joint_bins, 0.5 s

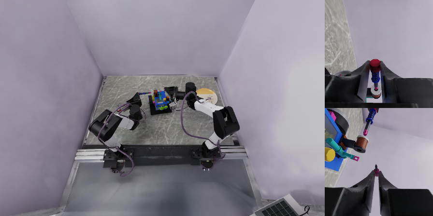R joints 22 93 55 22 -52 -112, 389 -27 242, 26 95 -17, -11 20 97, 9. L joints -33 93 25 69 -51 -89, 388 186 185, 95 32 1, -1 0 100, 21. Camera -196 22 937, 53 -3 -85, -2 -100 2

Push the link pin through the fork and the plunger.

117 181 182 125 105 127 0 128 128 128 128 128 128 0
